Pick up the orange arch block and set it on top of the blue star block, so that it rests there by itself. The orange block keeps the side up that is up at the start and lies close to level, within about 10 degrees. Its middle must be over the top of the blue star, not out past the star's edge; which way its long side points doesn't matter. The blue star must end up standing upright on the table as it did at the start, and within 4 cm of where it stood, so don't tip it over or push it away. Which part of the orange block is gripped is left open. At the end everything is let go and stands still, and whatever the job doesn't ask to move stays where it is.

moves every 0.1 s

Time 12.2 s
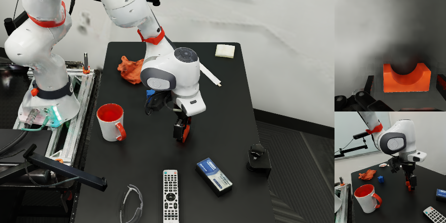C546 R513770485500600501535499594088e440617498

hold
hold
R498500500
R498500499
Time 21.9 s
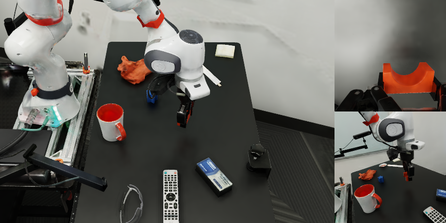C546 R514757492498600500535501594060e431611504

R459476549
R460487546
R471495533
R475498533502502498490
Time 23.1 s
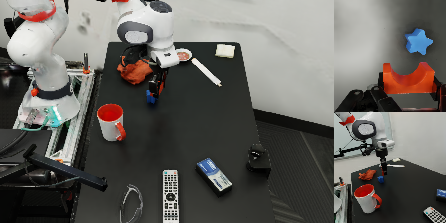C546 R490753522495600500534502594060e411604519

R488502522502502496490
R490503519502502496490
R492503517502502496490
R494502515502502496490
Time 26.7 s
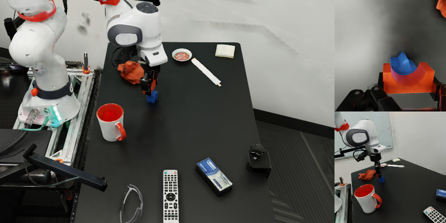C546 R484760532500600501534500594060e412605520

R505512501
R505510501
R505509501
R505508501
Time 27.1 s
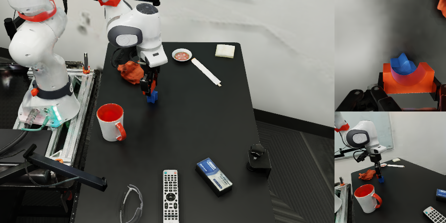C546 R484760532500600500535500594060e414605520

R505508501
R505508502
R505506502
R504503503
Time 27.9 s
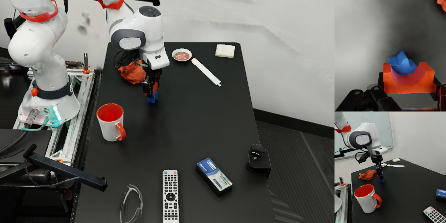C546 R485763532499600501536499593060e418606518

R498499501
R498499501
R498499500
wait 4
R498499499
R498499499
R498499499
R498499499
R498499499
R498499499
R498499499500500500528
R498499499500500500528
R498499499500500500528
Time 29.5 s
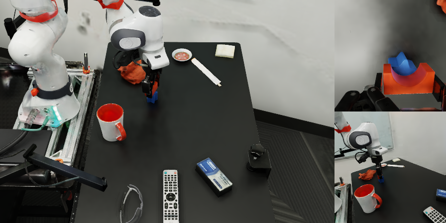C546 R485763532499600501536499593074e418606518

R499499499500500500521
R501498500500500500507
R503497500
R502497500
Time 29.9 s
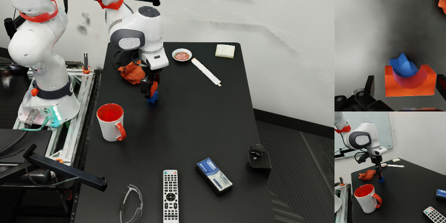C546 R484763532499600501536500593088e418606518

R502498500
R502499501
hold
hold
hold
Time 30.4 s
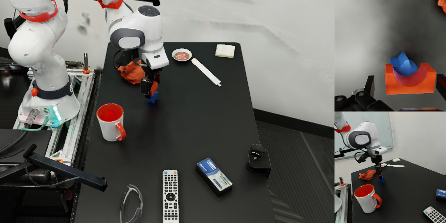C546 R485762532499600501536500593088e417606519

R501496501
R501491501
R502478500
R502466500
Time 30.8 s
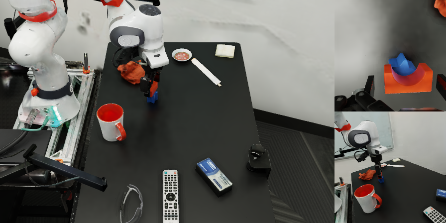C546 R484760532497600502537499593088e414605520

R503455499
R502449498
R502456497
R501465495
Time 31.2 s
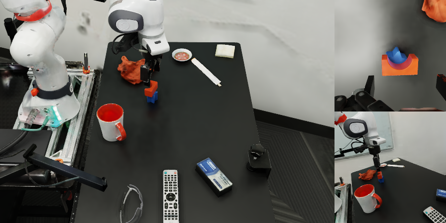C546 R485749533497600501536500593088e400604523

R501480495
R501492495
R501500495
R500503495
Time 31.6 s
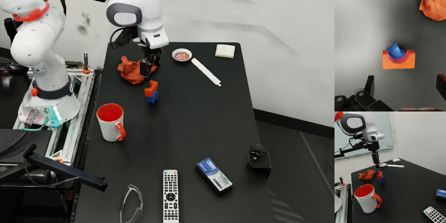C546 R485743533499600500536500593088e393604524

R500503496
R500503496
R500503497
R500503498
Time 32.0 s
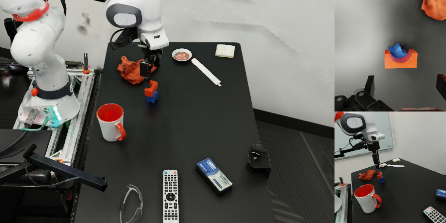C546 R485743532499600501536500593088e393604524

R501503500
R501503501
R501503501
R502502501
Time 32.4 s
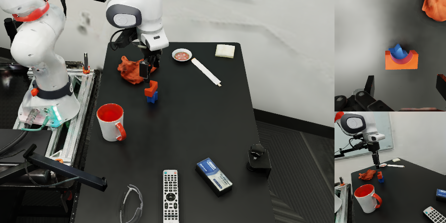C546 R484743532498600501536500593088e393604524

R502501501
R503501500
R503500500
R503500500
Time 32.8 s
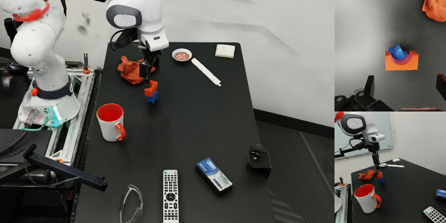C546 R484744532498600501536500593088e393604524

R503499500
R502499500
hold
hold
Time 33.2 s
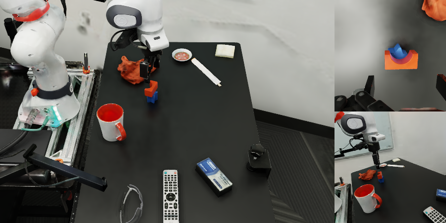C546 R485744532499600501536499593088e394604524

hold
hold
hold
hold
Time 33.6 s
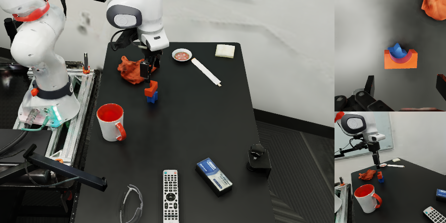C546 R485744532499600501536499593088e394604524

hold
hold
hold
hold
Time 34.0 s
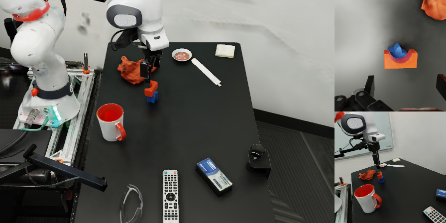C546 R485744532499600501536499593088e394604524

hold
hold
hold
hold
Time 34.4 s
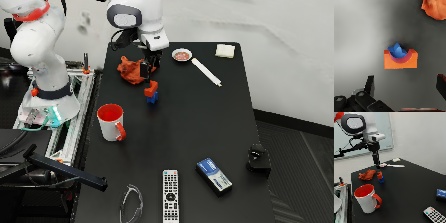C546 R485744532499600501536499593088e394604524

done
